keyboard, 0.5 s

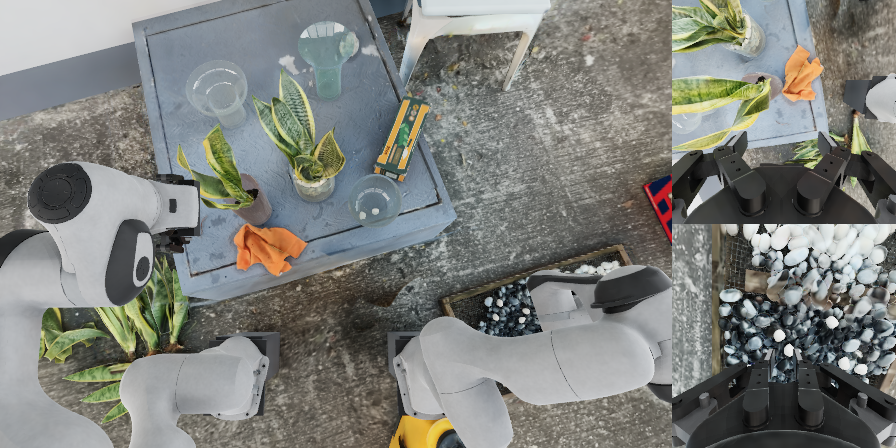R 667 1240 8, 0 100 -2, 43 -1 -90, 24. L -316 673 196, -2 98 20, 2 20 -98, 85. Camera 1394, -2 97 26, 100 2 0

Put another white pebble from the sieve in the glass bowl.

R> a1 f7 w1
